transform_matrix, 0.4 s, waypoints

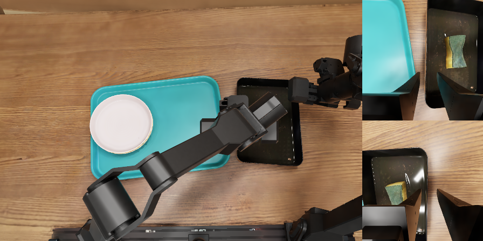R 357 -311 88, 19 15 -97, -9 -98 -17, 26. L 274 -107 88, 33 -19 -93, -8 -98 18, 28. Camera 62 39 786, 33 1 -94, -2 -100 -2
right matrix: 0.978 -0.091 0.189 0.357 -0.120 -0.982 0.149 -0.311 0.172 -0.168 -0.971 0.088; gripper: 0.026
left matrix: 0.942 -0.076 0.326 0.274 -0.013 -0.981 -0.193 -0.107 0.335 0.177 -0.926 0.088; gripper: 0.028

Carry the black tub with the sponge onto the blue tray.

right matrix: 0.978 -0.085 0.192 0.358 -0.115 -0.982 0.149 -0.303 0.176 -0.167 -0.970 0.045; gripper: 0.028
left matrix: 0.944 -0.070 0.323 0.275 -0.006 -0.981 -0.194 -0.113 0.330 0.182 -0.926 0.044
